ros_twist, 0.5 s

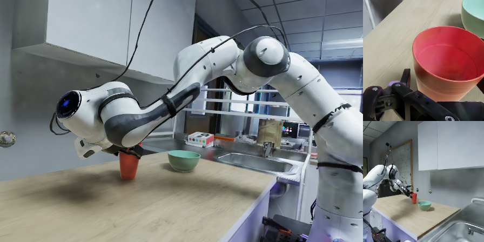R 642 192 87, 24 -83 -51, -95 -30 3, 88. Camera 79 737 269, 54 -84 -5, -84 -54 9

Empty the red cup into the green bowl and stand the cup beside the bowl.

twist: {linear: {x: 0.004, y: -0.014, z: -0.009}, angular: {x: -0.01, y: -0.01, z: 0.00}}
gripper: {position: 0.048}
